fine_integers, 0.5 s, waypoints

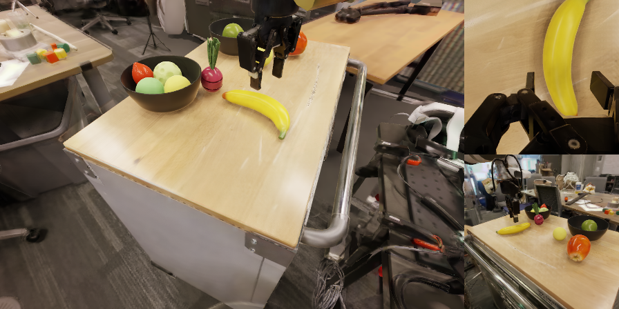R 510 44 77, -2 0 -100, 38 93 0, 61. Camera 407 443 300, 27 -62 -73, -91 -40 0
51002,4369,7708,-6012,-30630,-12,6061

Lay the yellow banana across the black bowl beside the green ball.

50829,4538,1964,-6969,-30609,48,6145
